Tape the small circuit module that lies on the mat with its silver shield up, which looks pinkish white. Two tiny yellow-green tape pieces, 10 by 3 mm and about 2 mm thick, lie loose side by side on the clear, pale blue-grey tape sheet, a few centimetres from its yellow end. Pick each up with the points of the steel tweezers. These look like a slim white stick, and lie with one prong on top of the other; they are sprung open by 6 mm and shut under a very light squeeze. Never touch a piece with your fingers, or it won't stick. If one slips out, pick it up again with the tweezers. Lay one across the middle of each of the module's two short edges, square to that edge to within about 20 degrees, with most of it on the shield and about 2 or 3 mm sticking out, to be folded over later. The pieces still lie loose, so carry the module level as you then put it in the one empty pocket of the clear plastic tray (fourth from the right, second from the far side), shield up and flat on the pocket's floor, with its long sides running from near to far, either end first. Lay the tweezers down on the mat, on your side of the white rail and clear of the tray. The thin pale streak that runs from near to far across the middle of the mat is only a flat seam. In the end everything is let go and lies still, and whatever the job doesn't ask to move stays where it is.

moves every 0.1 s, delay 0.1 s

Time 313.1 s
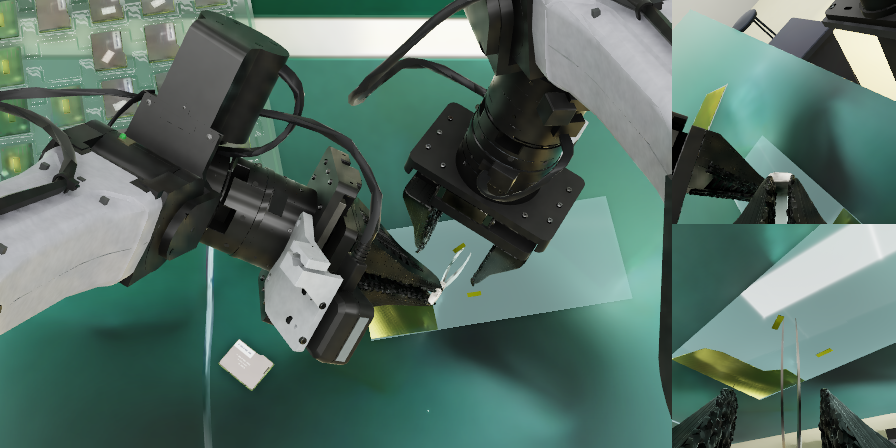C570 R524701318479593469584501446043 L521686308590535475458561433009

hold
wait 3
R500499498
R500499498
R500499498
R500499498
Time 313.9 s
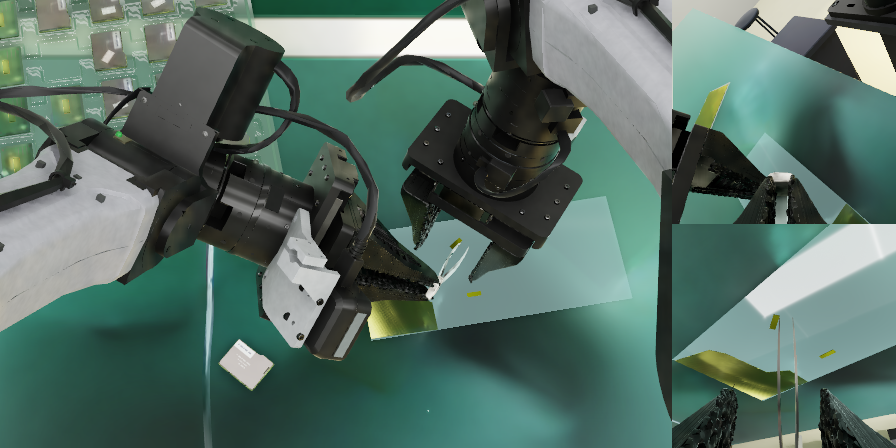C570 R524701318479593469584500446043 L521686309591534476459562433009

hold
L500501498
L500501498
L500501498
L499501497
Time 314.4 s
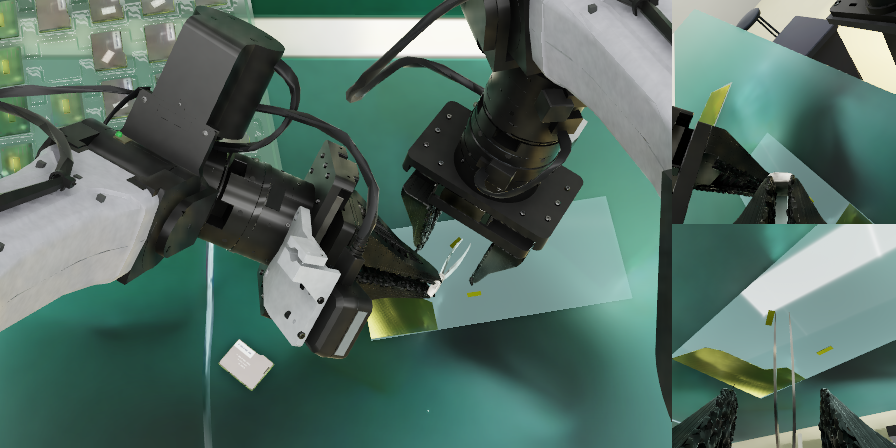C570 R524701318480592468584500446043 L521686309591534476459562433009

R501500502501502501500 L499500498498501501492
R501501504501503501500 L499499499498502501492
R499501503501504501500 L498498501497504501492
R497501503501504501500 L498495504498506501492
R497501503501504501500 L497493506498507501492
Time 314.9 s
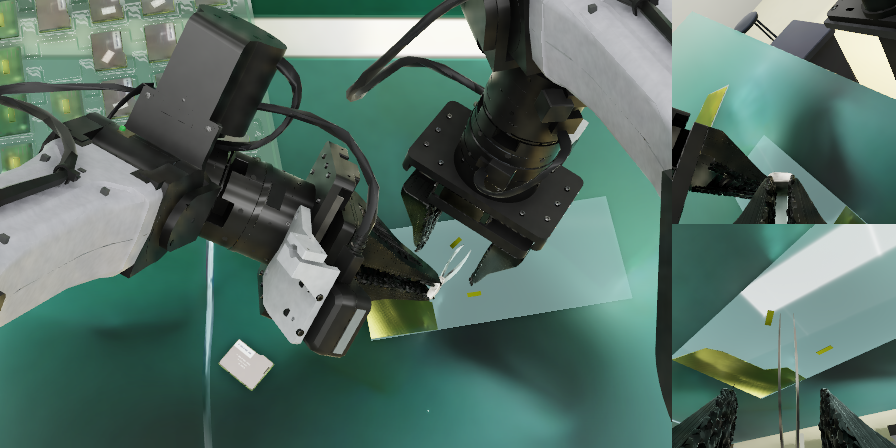C570 R524701318480592468583499444043 L521686310590534473457561433009

R496501503501505502500 L496493504498508502492
R495501504502505502500 L494493501497508502492
R495501504502505502500 L493494499496508502492
R495501504502504502500 L492495496496506502492
R495501504503503502500 L492498494496504502492
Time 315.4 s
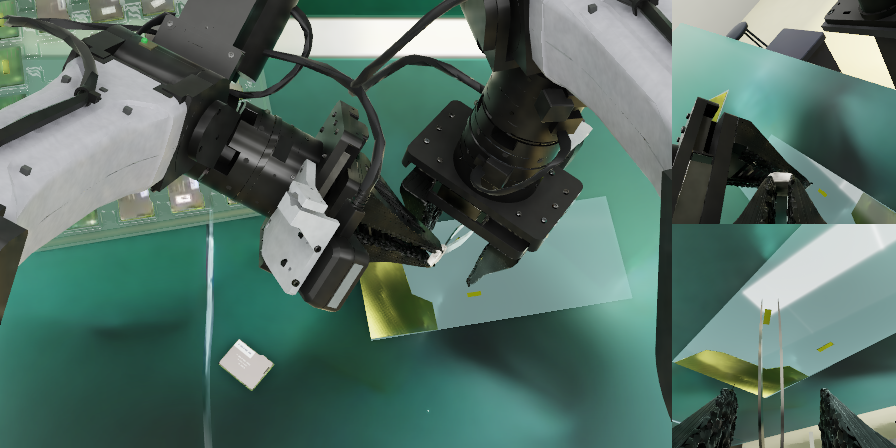C570 R524701318479592468580497440043 L520684314587534466452559436009

R495501504503502503500 L492500494497503501492
R496501505503502503500 L494500496
R496501505503502503500 L496499499
R497501504503502502500 L497497499
R498501503502501501500 L498496499
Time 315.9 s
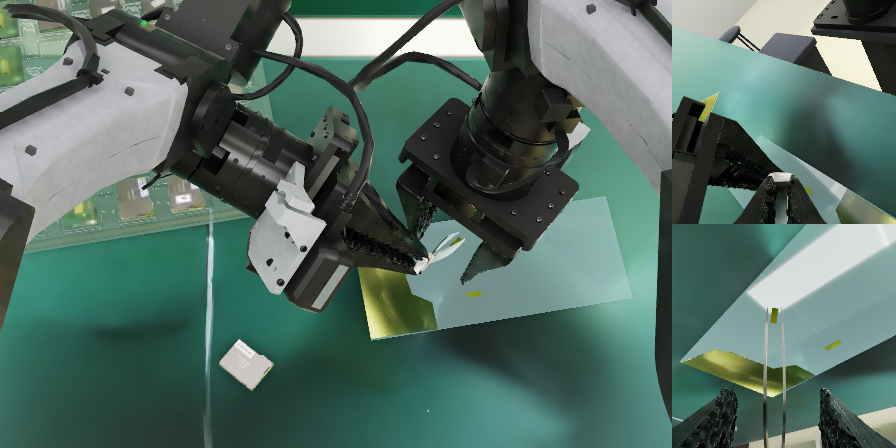C570 R523701319477592469579499438043 L519685313587534464450558436009

L498496499
L498496499
L499497499
L499499499
hold
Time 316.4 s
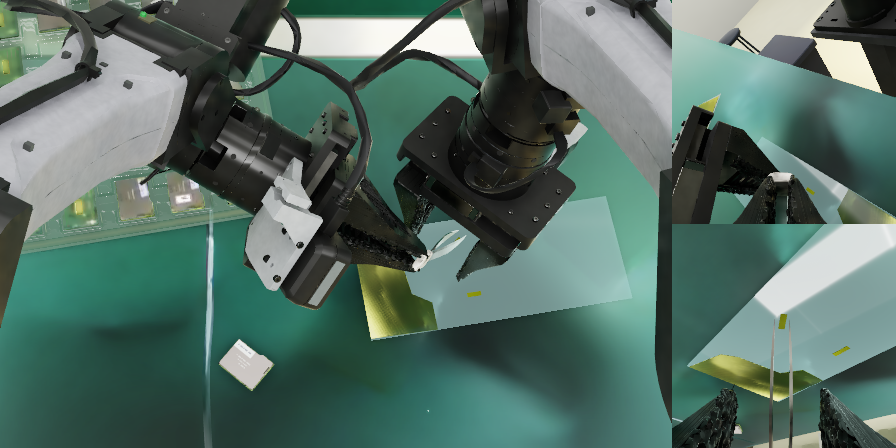C570 R522701319476592470578500438043 L518684312587534463450558436009

hold
hold
hold
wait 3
R501499499 L500500500499499501492
R502499498 L500500500497498502492
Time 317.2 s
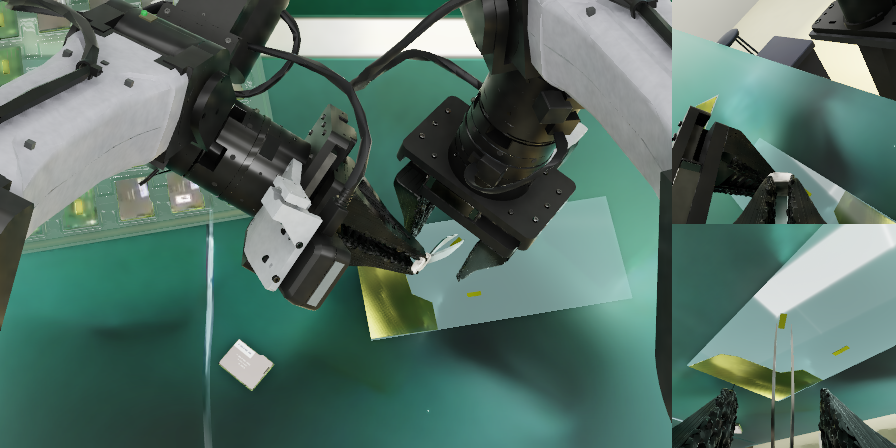C570 R522701319476592470578500438043 L518684312586534463450558436009

R502499498 L500500500497498502492
R502499498501500500500 L500500500496498502492
R502500499 L500500500497498502492
R502500500 L500500500497498502492
R502501502
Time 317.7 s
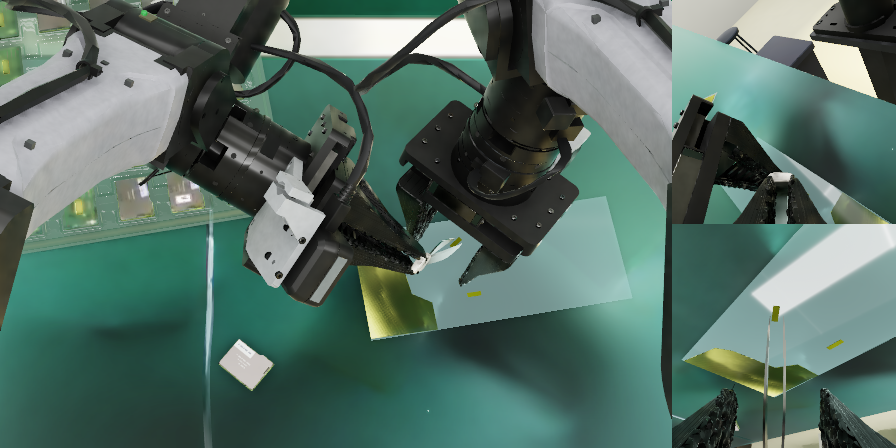C570 R523701318476593470578500438043 L518684312586534463450554433009

R502501502
R501501502
R501501502
hold
hold
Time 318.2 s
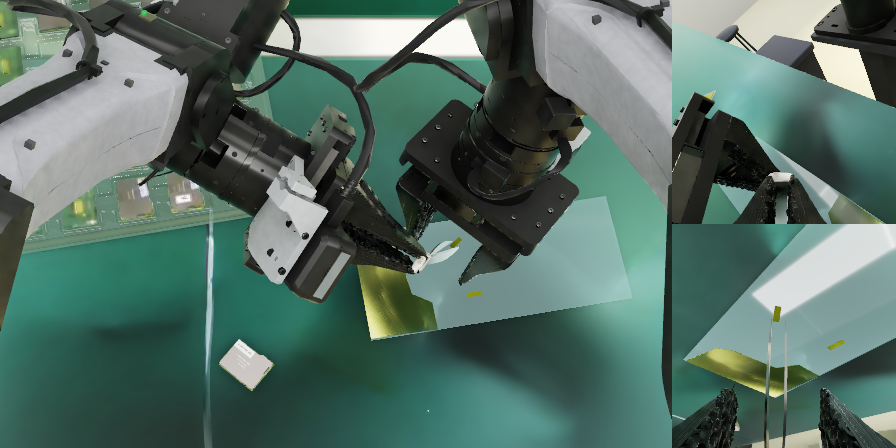C570 R523701318476593471578501438043 L518684313587534463450553431009

hold
hold
hold
L499501499
L500500500502500499492
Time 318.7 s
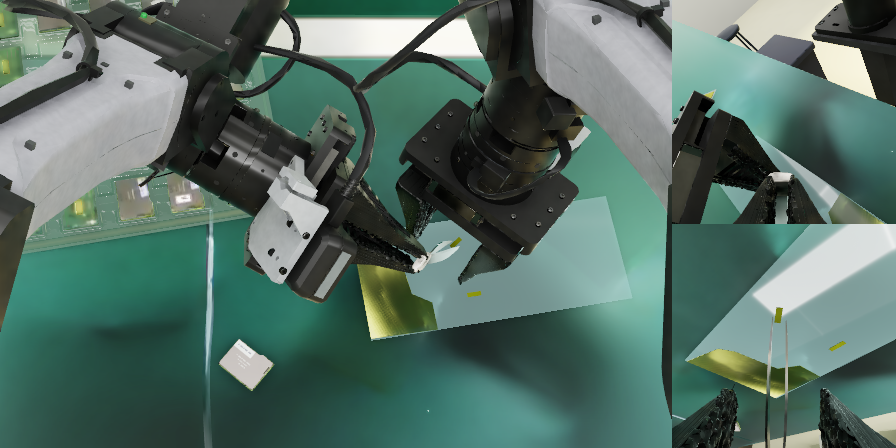C570 R523701318476593471578501438043 L518685312587534463450552431009

hold
hold
hold
hold
hold
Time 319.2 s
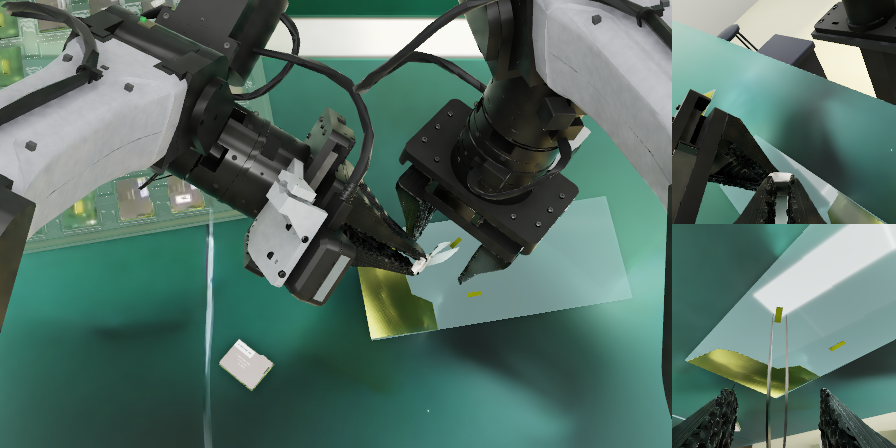C570 R523701318476593471578501438043 L518685312587534463450553431009

hold
hold
hold
hold
hold
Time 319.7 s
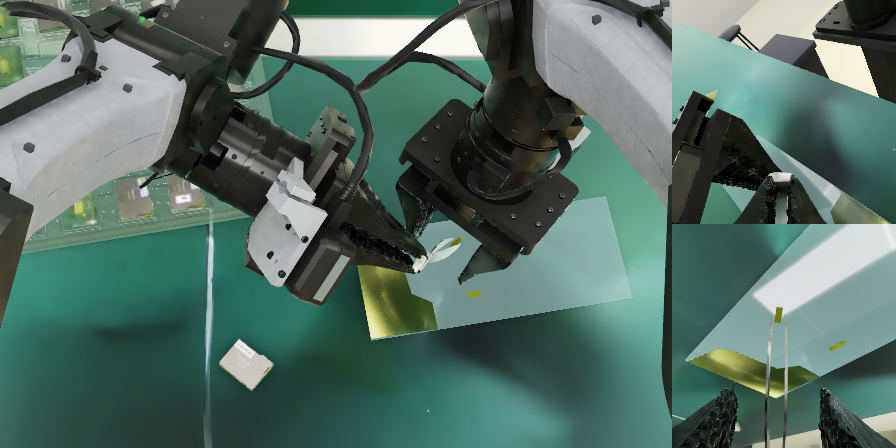C570 R523701318476593471579501438043 L518685313587534464451554432009

hold
L499501499
L499502499
L499502499
hold
L500501500500500501492
hold
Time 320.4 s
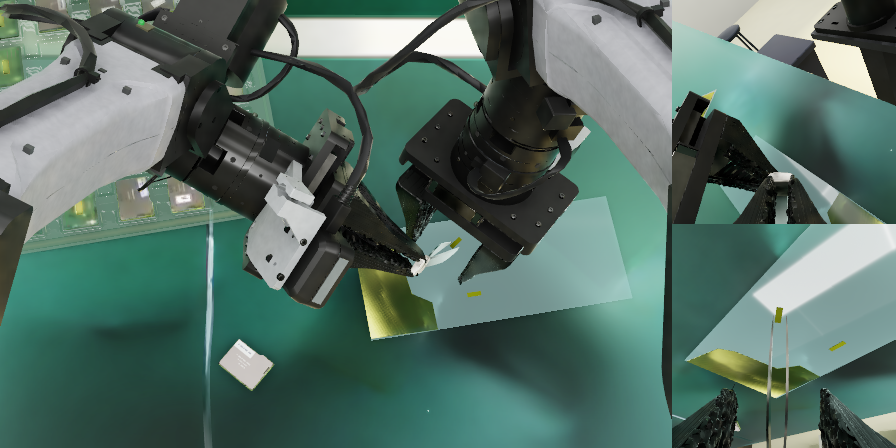C570 R523701318476593471579501438043 L518685312587534464450554432009

hold
hold
hold
hold
hold
hold
hold
hold
L500499500
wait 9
L501499501501501499492
L501499501502501498492
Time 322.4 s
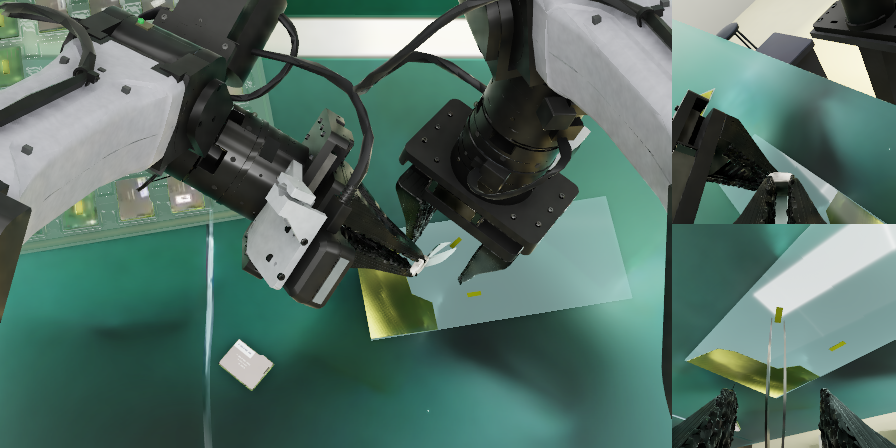C570 R523701318476593471579501438043 L518685312586535464450553431009

L501500501503502497492
L501501500503502497492
L501501500503502497492
L501501501502501498492
hold
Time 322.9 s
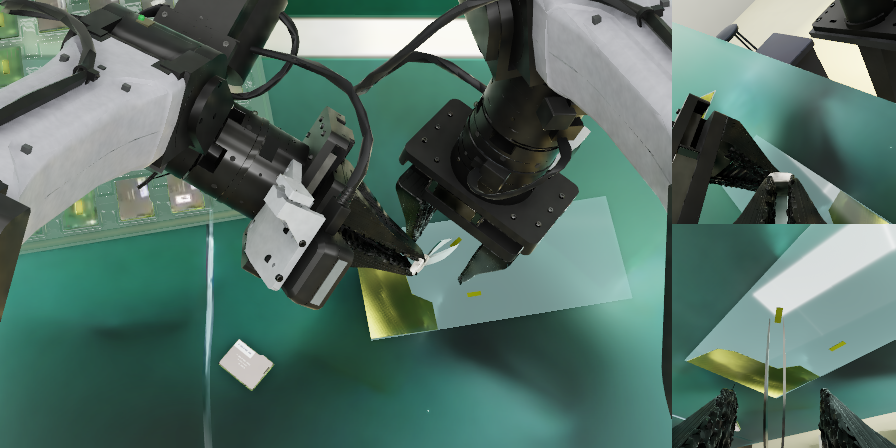C570 R523701318476593471579501438043 L518685312586535463450555433009

hold
hold
hold
hold
hold
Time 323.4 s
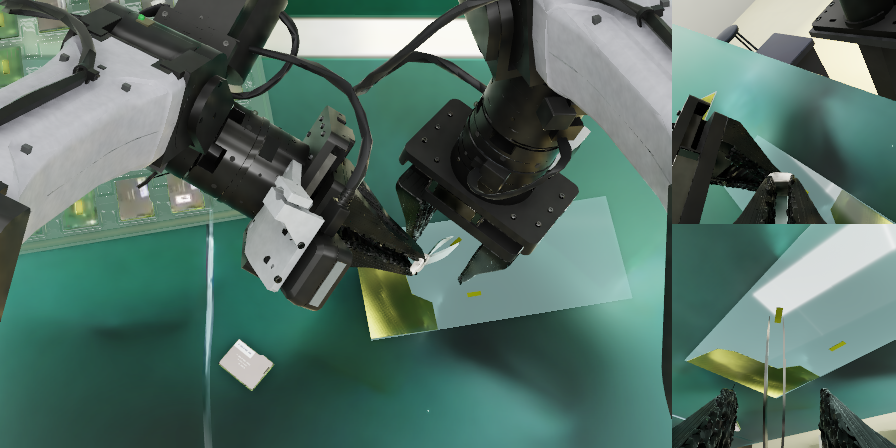C570 R523701318476593471579501438043 L518685312586535463450556434009

L500502499501501499492
L500503499502501498492
L499503498502501498492
L499504498502501498492
L499504497
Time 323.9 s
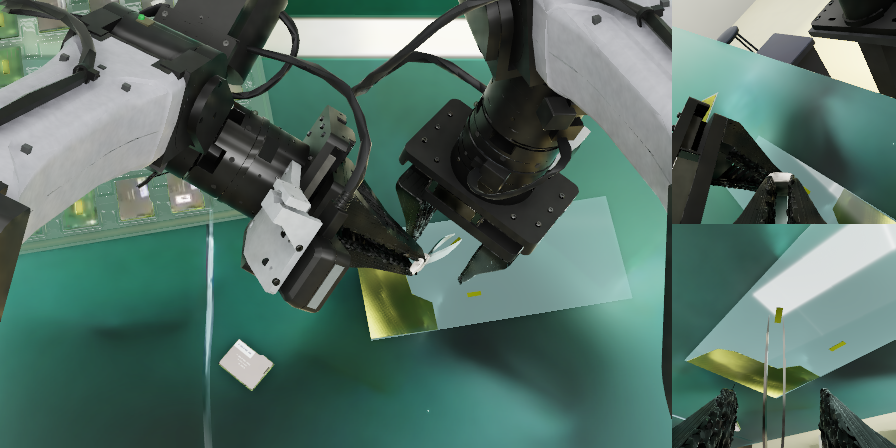C570 R523701318476593471579501438043 L518685312586535464450559436009

L499504497
L499504497
L498505496500501499492
L498505496
L498504496
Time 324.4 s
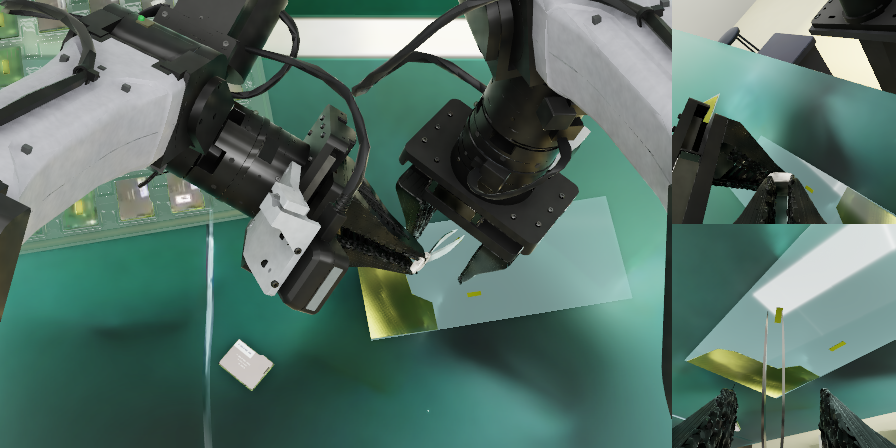C570 R523701318476593471579501438043 L518685312587534464450560437009

L499501498
hold
hold
hold
hold
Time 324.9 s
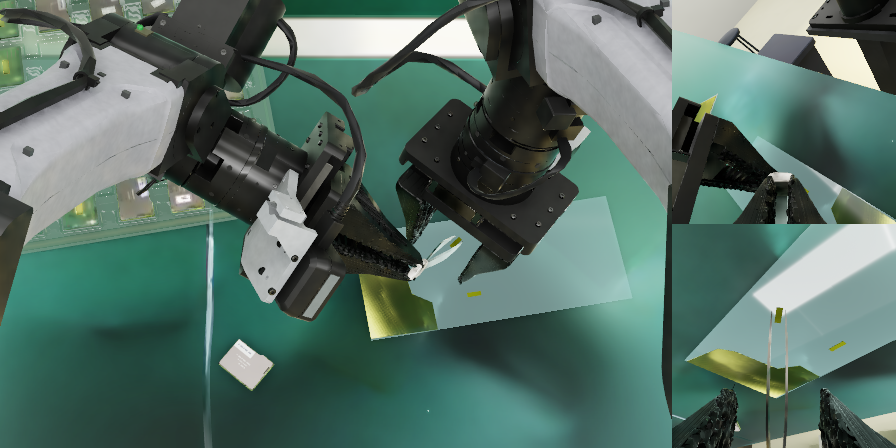C570 R523701318476593471579501438043 L518686312587534464450560437009

hold
hold
R500500500500500500472
R500500500500500500472
R500500500500500500485
hold
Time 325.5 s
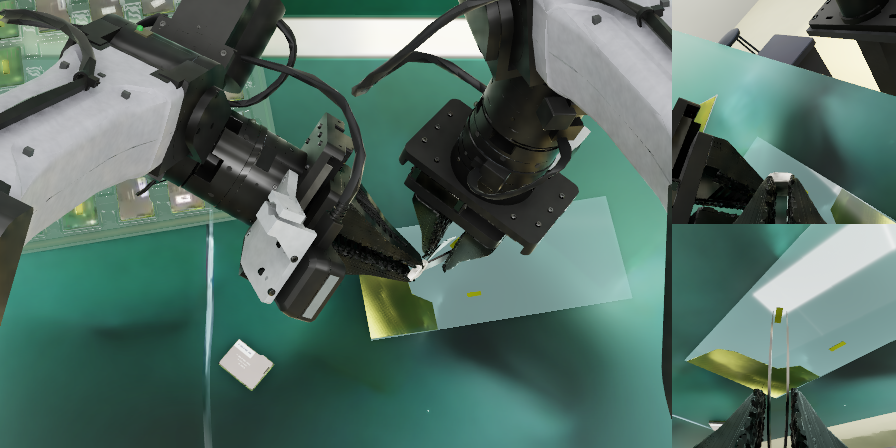C570 R523701318476593471579501438015 L518686312587534464450560437009

hold
hold
R500500500500500500493
R500500500500500500493
hold
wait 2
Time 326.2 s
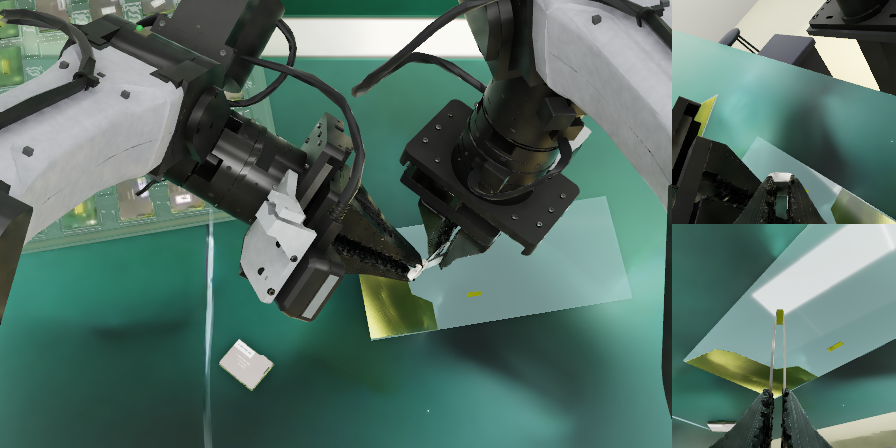C570 R523701318477593471579501438008 L518686312587534464450560437009

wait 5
R500496500 L500496500
R500492500 L500492500
R500489500 L500488500
R499485500 L500485500
R499486500 L500486500
R500488500 L500488501
R500490500 L500490501
R500491500 L500490501
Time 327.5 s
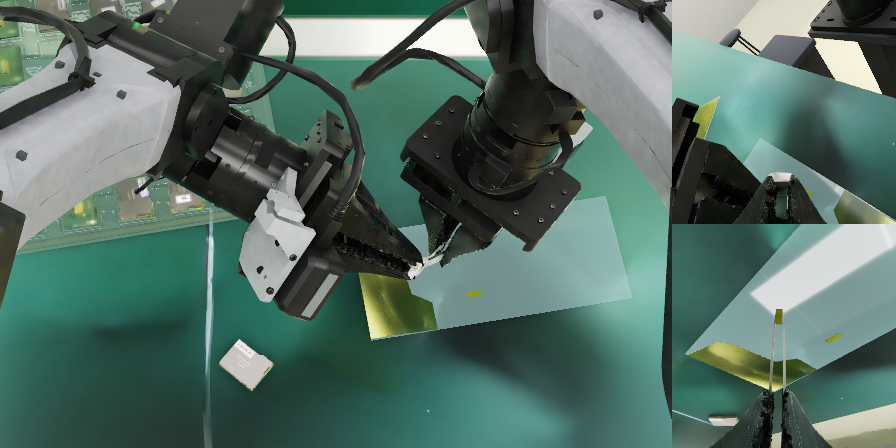C570 R523699318477593470579500438008 L518684311587534464450560438009

R500491500 L500491501
R500491500 L500491501
R500492500 L500492501
R500494501 L500493501
R500495501 L500495501
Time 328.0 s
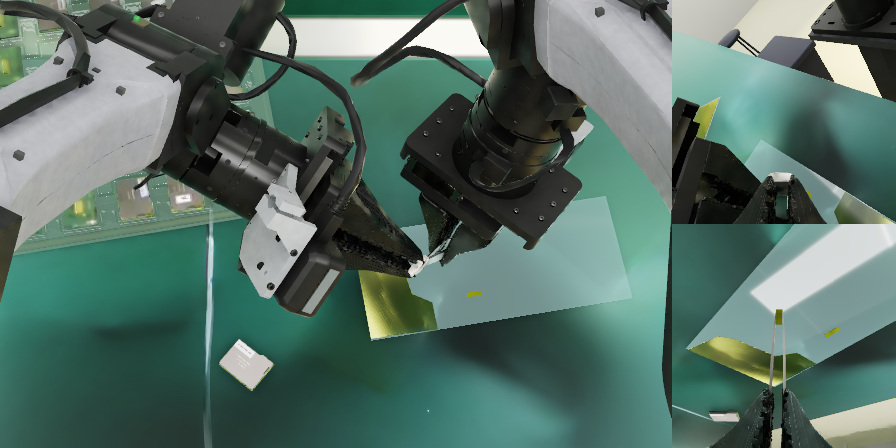C570 R523698318476592470579500438008 L518683311587534463450559437009

R500497501 L500497501
hold
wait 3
R499500500 L500500500500499500492
R499500500500499500500 L499500500
R497500498500496500500 L498500498500496500492
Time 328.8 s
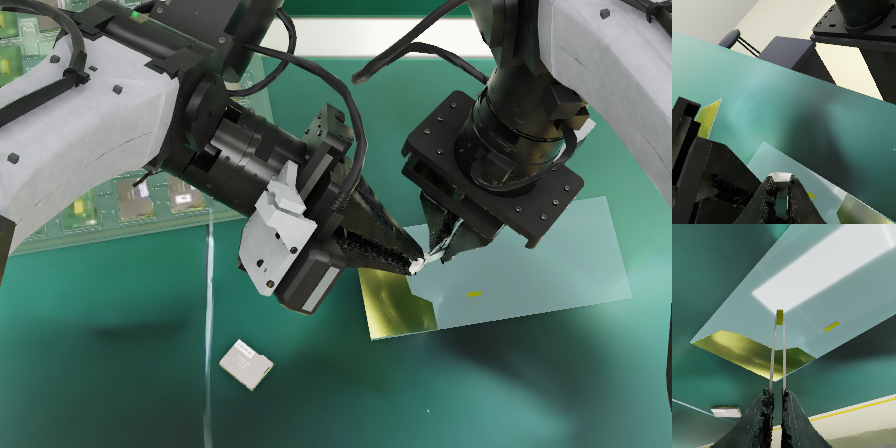C570 R523697318476593471579501438008 L518682311587534464450559437009

R496500497500495500500 L497500495500494500492
R495500495499492500500 L496500492500492499492
R493500494500491500500 L495500492499491499492
R494500495500490499500 L496500493499490499492
R493501495501489499500 L496501494498489499492
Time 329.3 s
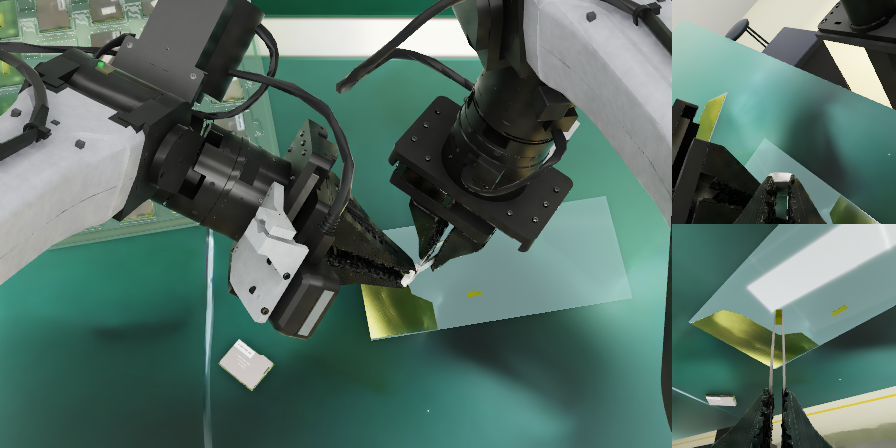C570 R520695315477592467584501446007 L515681308590535473456560433009

R493501495501488499500 L496500494498488499492
R493501495501488499500 L496501494498488499492
R493501495501486498500 L496500494498486499492
R493501495502485498500 L496501493498485500492
R492501493501483498500 L495501492498483500492
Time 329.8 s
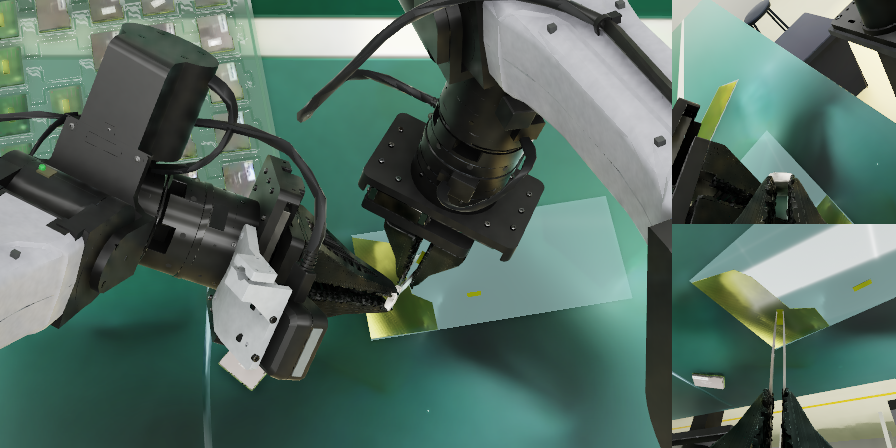C570 R516694312480592465590503457007 L513679304593534486466560427009

R491502492501481497500 L496501491498482500492
R490502491501479497500 L495501490498479499492
R489502491501477497500 L494501490497477499492
R488503491501477498500 L495502491496475499492
R488504492500477498500 L495503493496475499492
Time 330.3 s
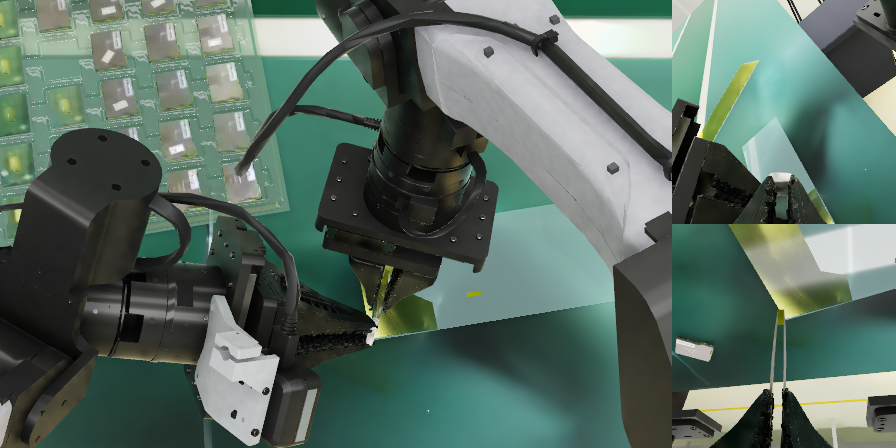C570 R511692306490592463598503481007 L509677298594534508484561423009

R489507494500478498500 L495505496495475499492
R489508496500478498500 L495506498495476499492
R489508497500480498500 L496507500495477499492
R490508498500480499500 L496507501495478499492
R490509498500481499500 L495508502496479499492
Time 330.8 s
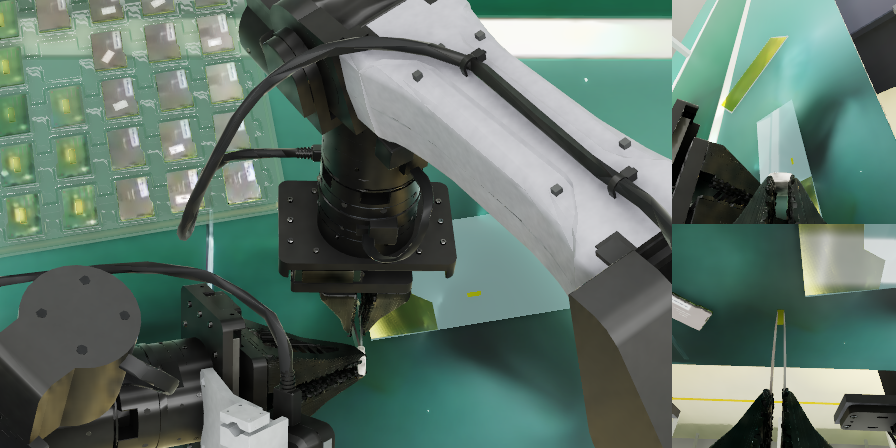C570 R507691303501592462600502506007 L508676294589534530504561421009

R489509498500482500500 L494508502496479499492
R490510499500483499500 L494509502496479499492
R490510499500483499500 L495509503496480499492
R490510500500483499500 L495509505497480499492
R490510501500483500500 L494509505497480499492
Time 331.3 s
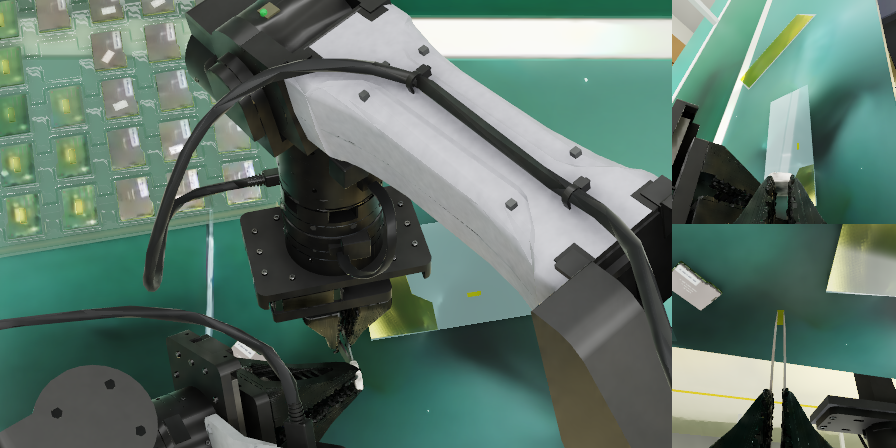C570 R505691300508592463597502526007 L507677292581535547518560422009

R490510500500483500500 L494509505497480498492
R490510499500484500500 L494509504497480498492
R490510500500483499500 L494509505498479497492
R490510500500483499500 L494509506498479497492
R491510501500482499500 L494508507498478496492
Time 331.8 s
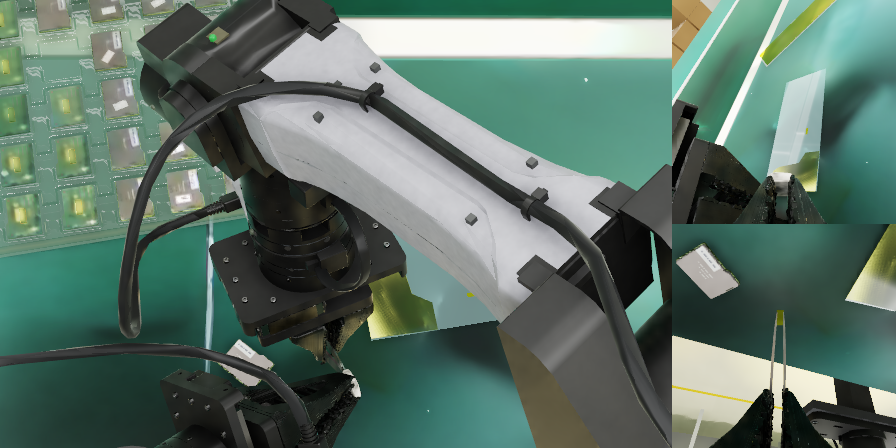C570 R502692298515592465589502545007 L506677291570535562534561428009

R492511501500481499500 L495507507498478496492
R491510500500480499500 L495506508499476496492
R491510500500479499500 L494505508499475496492
R490509500500478499500 L494505508499474495492
R490509499499477499500 L493504508499473494492
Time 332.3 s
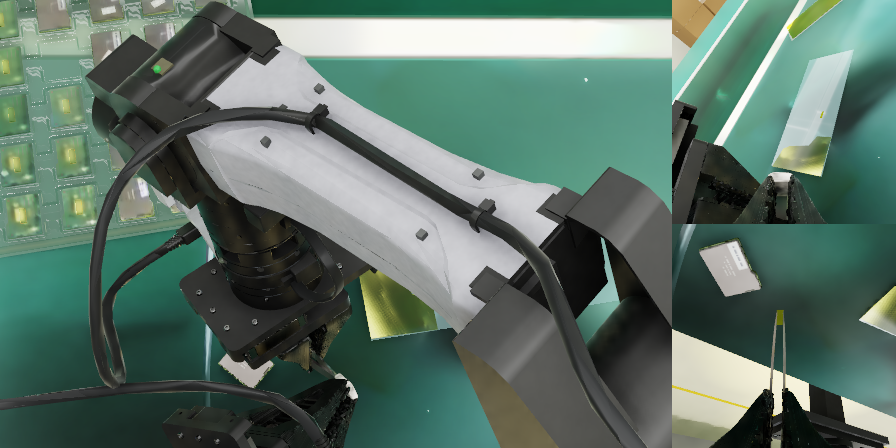C570 R500694298522593470578502562007 L506679291556535575547561436009

R491508500499482499500 L493503508499477494492
R492508499499484499500 L493502507499479494492
R492507498499484499500 L492504506500481495492
R493507498499486499500 L493504505500483496492
R494508498498489498500 L494505504501486496492
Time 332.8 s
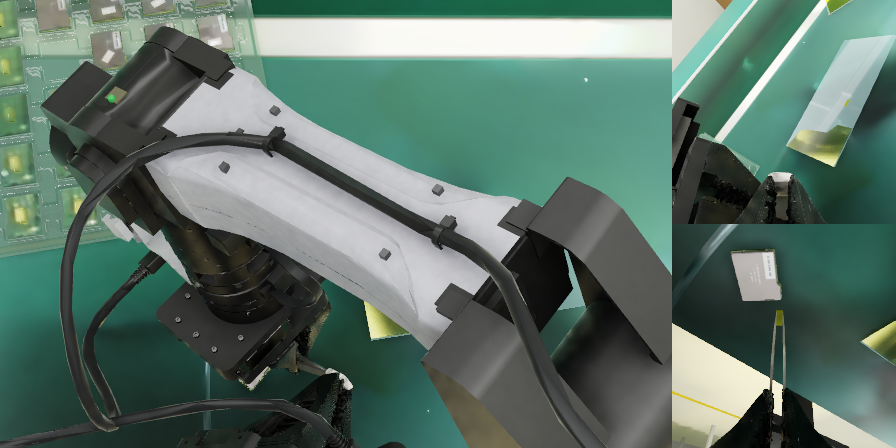C570 R498694297527593476564501576007 L505680293540535585560560447009

R496508498498493498500 L494504504501490497492
R497507498498495498500 L495504503501492497492
R498507498498496498500 L497504503501494497492
R499507499498497498500 L498504502502495498492
R499506499499498498500 L498504502502496498492
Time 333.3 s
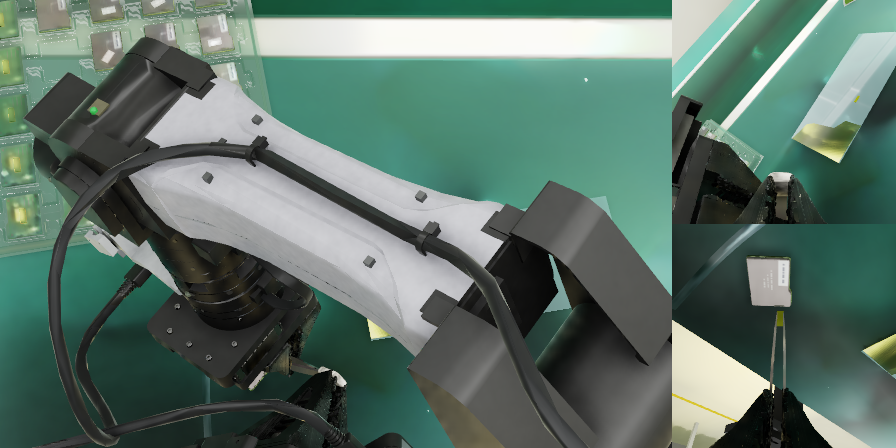C570 R497695297528593476560502580007 L504680293535536587564559450009

R500504499 L499502502502497498492
L499499502502497498492
L499498502502498498492
L499498501
L499498501
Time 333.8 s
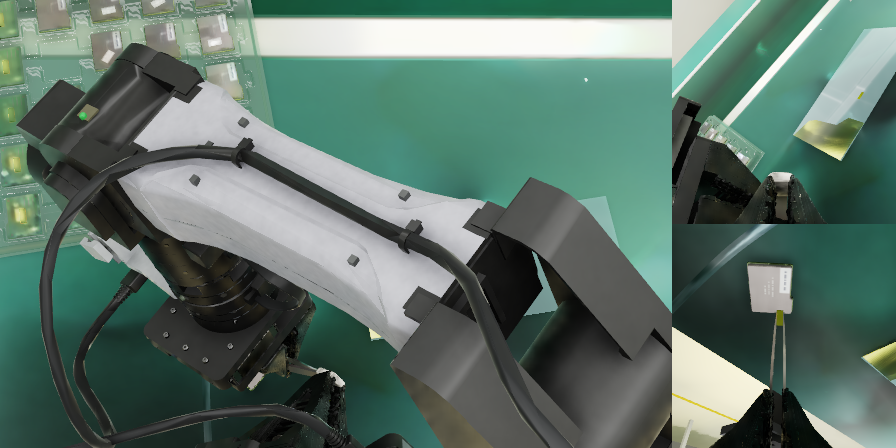C570 R497696297529593477559501581007 L504681293534535588565559452009

L499498501
L499498501
L499498501
hold
hold
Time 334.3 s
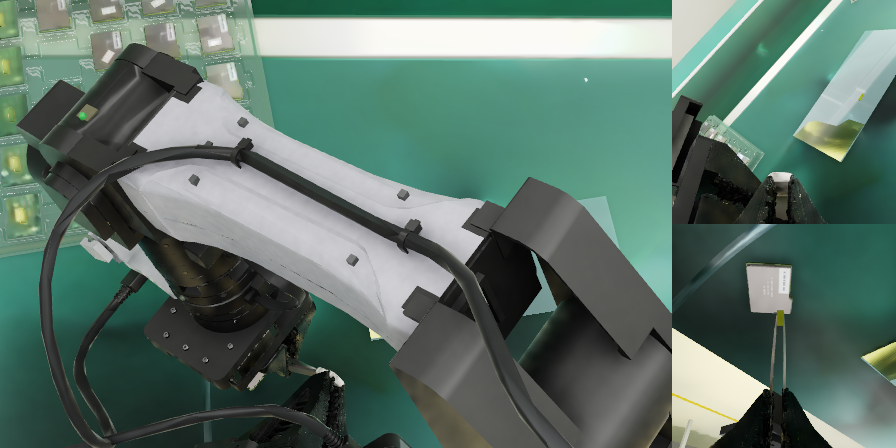C570 R497696297530593477559501581007 L503681293534534588566558452009

hold
R501501498 L500499500
R501501498 L500500499
R501502496 L500501497
R501503495 L500502495
R501505495 L501504495
R502506495 L502505495
R502507496 L502506496
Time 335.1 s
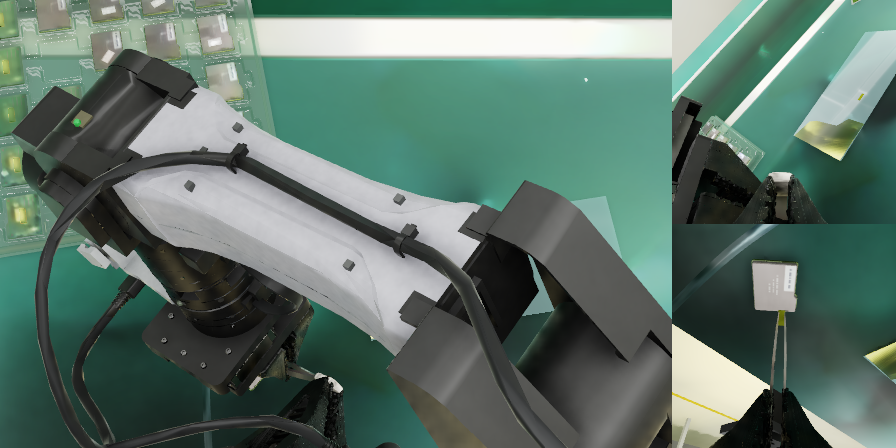C570 R497696296531592477558501581007 L503681292534532588566559453009

R502507497 L502506497
R501506498 L502505498
R501505498 L501504499
R501505499 L501504499
R501504499 L501504499
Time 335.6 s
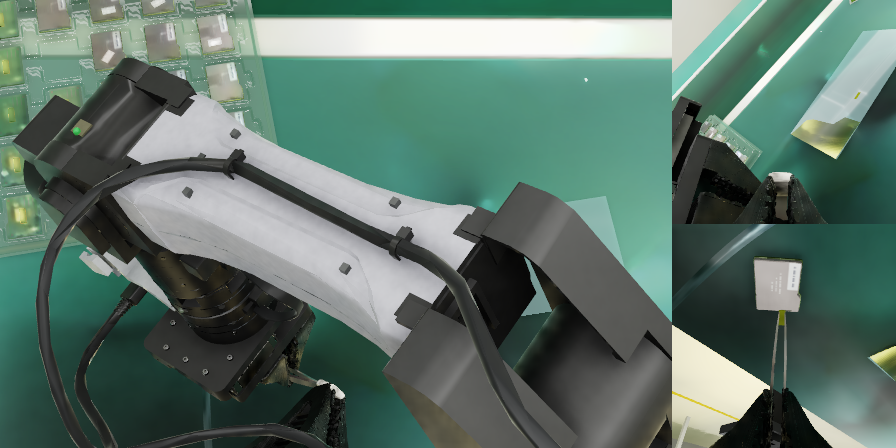C570 R497697296531592477558501581007 L504682292533532588566559453009

R501504499 L501504499
R500503499 L501503499
hold
hold
hold
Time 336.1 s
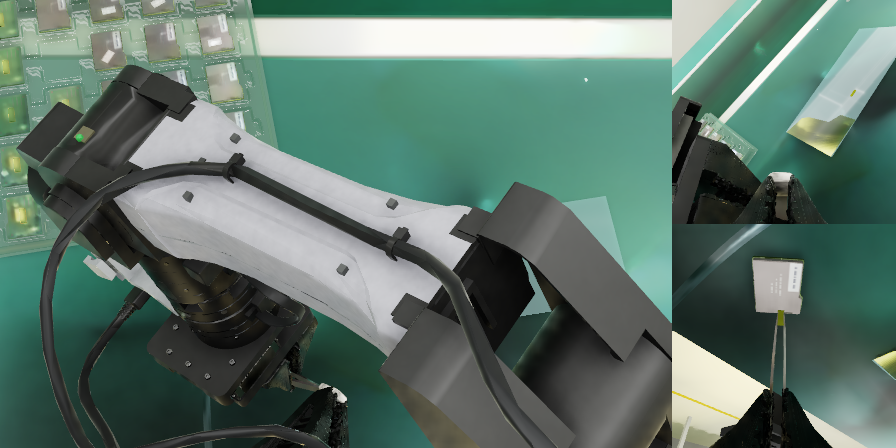C570 R497698295531592476559501581007 L504683291534533588566558453009

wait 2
R499499501
R499500501
R500501500 L500500500
L501501499
R501501500
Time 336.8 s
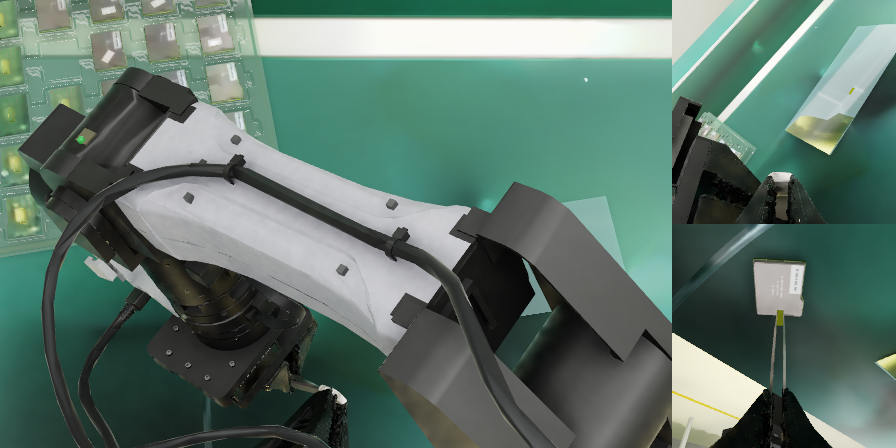C570 R497699295531592476559501581007 L504684291534534588565559452009

R501501500500499500500 L501501499
R501501500
R501501500 L501500499
R502501500 L501500499
R502501500 L501500499
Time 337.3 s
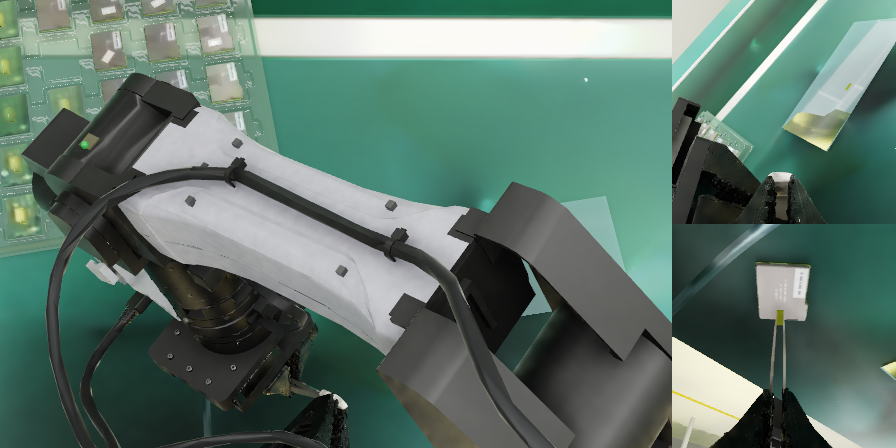C570 R497700295530592475560502580007 L504685290534535588564559452009

hold
L501499500500499497492
L500498501500499497492
L500498501500499497492
L501498501500499497492
L501498501500499497492
L501498501500499497492
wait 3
R500497500 L500496500
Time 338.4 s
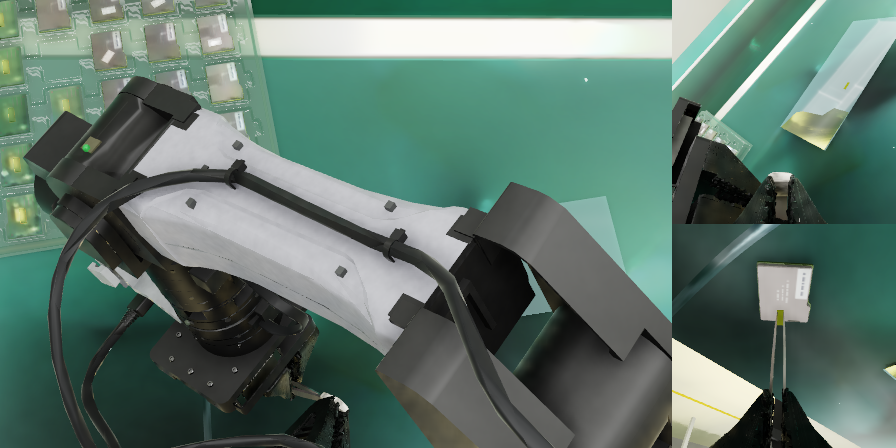C570 R497700294530592475559502580007 L504685290534534588565559452009

R500495500 L500494500500499499492
R499491502 L498491502
R497488504 L497488504
R496486505 L496486505
R495486507 L496486506
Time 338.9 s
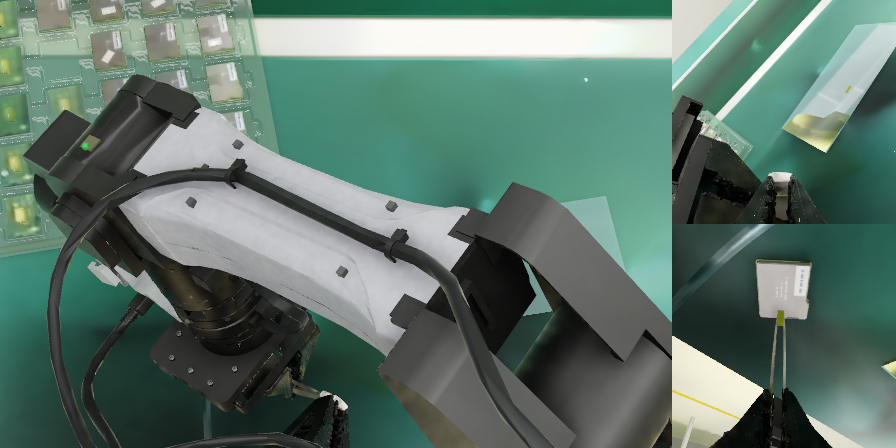C570 R497699295531592475559502580007 L504684291534533588567557453009

R496490506 L497491505
R497493504 L499494503500501503492
R498496502 L500496501500502503492
R498496502 L500497501500502503492
R498496502 L500497501500502503492
R498496502 L500497501500502503492
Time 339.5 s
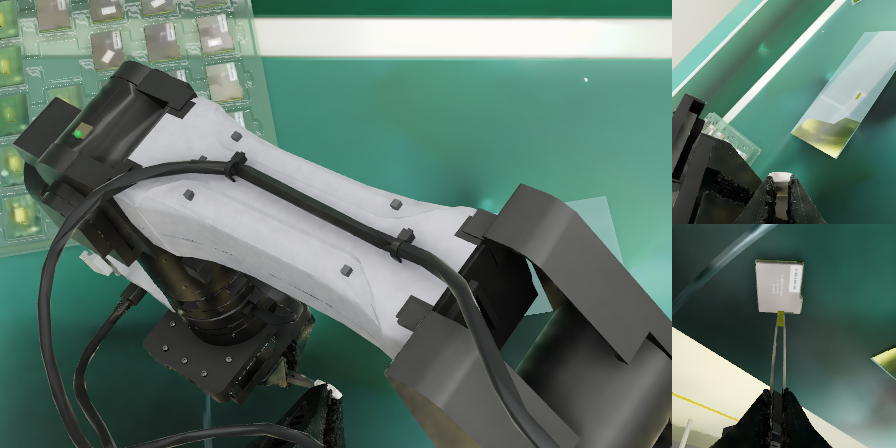C570 R497697296530592477559501581007 L503682292533532589568558454009

R498497501 L500498500499502503492
L501500499499502503492
L502502498499502502492
R501503498 L502503498498502502492
R501503498 L502503498
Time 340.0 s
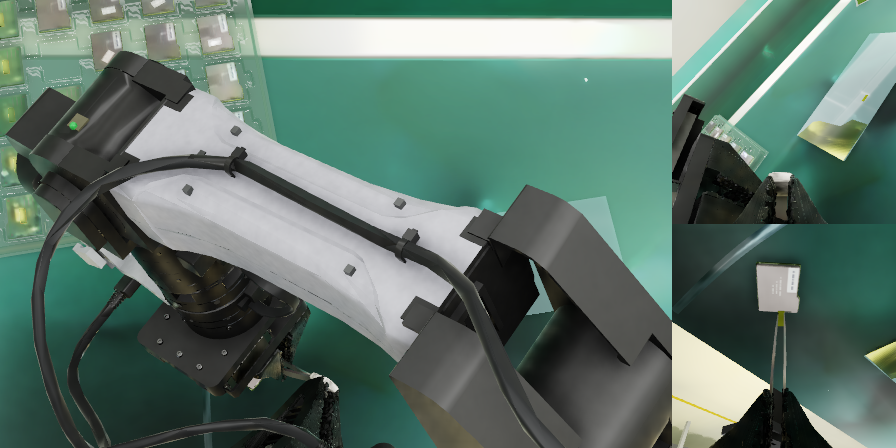C570 R496696297530593478558501581007 L503681292533532589567559454009

R501503498 L502503498
R500502499 L501502498
hold
hold
hold
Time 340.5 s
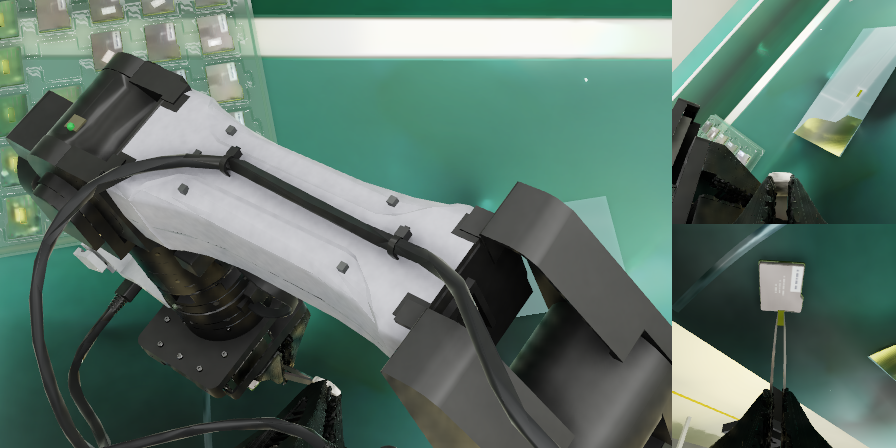C570 R496696296531592476558502581007 L503681292534534588565560452009

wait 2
R501501500 L501500500
L501501500
R502503499 L502503499
R503504499 L503504498500500500492
R503506498 L504505498
R504507498 L504506499
R504507497 L504507498
R504507497 L503507498
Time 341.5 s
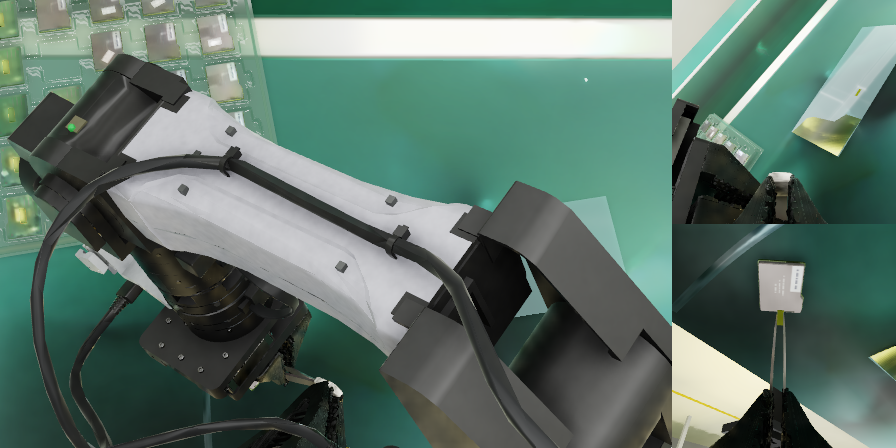C570 R496697296531592476558501581007 L503682292533534588565560452009

R504506497 L503505498
R503504498 L502504498
R503504498 L502503499
R503504498 L502503499
R503504498 L502503499
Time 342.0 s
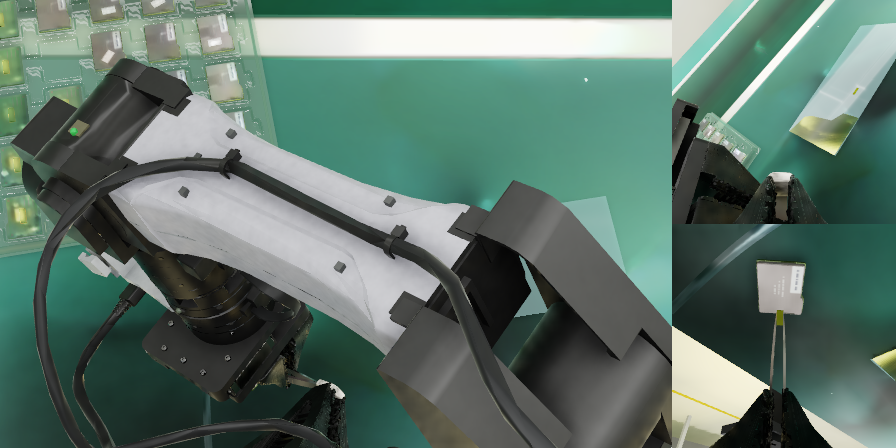C570 R497698296531592476558501581007 L504683292533535588565559452009

R502502499 L501502499
hold
R499499501 L499499501
R498499501 L498499502
R498498502 L498499502
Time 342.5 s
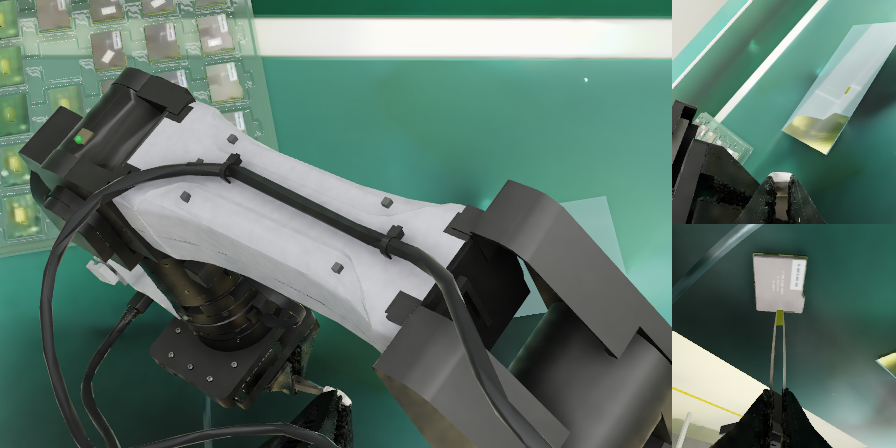C570 R498699295532591475558501581007 L505684291534536587565558451009

R498498502 L498498502
R498498502 L498498502
R498498501 L498499502
L498499501
hold
